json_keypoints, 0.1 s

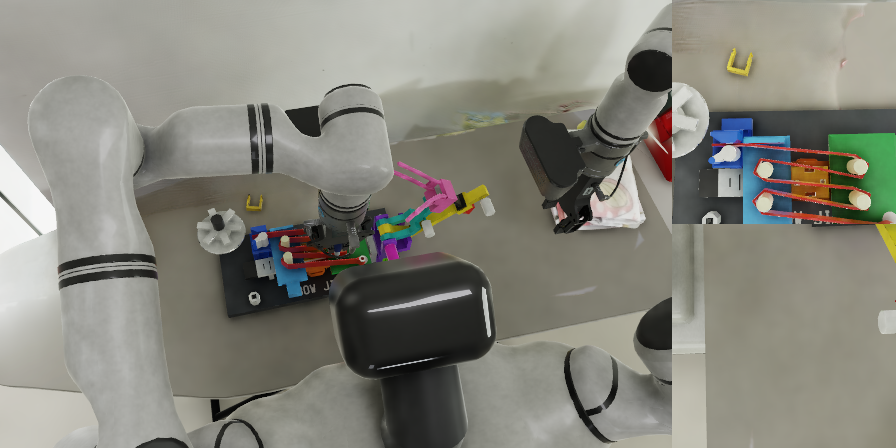R 281 -317 133, 0 -1 -100, 100 2 0, 36. L 289 12 150, 17 0 -99, 0 -100 0, 13. Camera -61 85 870, 47 -9 -88, -20 -98 0
{"right": {"points": [281.8, -316.2, 253.2, 253.3, -317.5, 133.3, 309.7, -316.2, 133.1]}, "left": {"points": [268.6, 11.8, 267.9, 289.3, -4.3, 149.6, 289.1, 29.1, 149.7]}}

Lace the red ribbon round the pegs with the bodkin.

{"right": {"points": [281.7, -316.1, 253.2, 253.7, -317.5, 133.3, 309.0, -316.2, 133.1]}, "left": {"points": [268.5, 48.3, 268.9, 289.5, 38.9, 150.7, 289.1, 58.9, 150.8]}}
